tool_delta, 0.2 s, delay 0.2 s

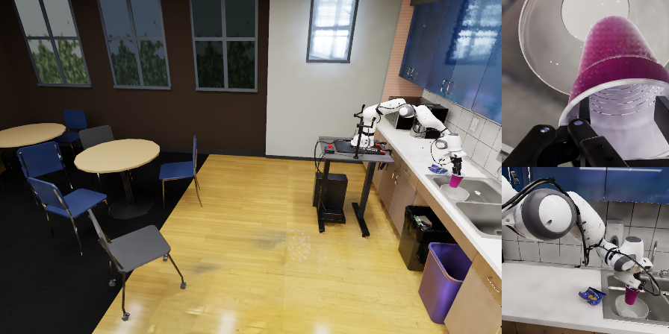R 1670 1073 1972, 24 93 -26, 75 -1 66, 53. Camera 1165, 0 45 89, 100 0 0

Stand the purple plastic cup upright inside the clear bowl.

R486501506502498502501
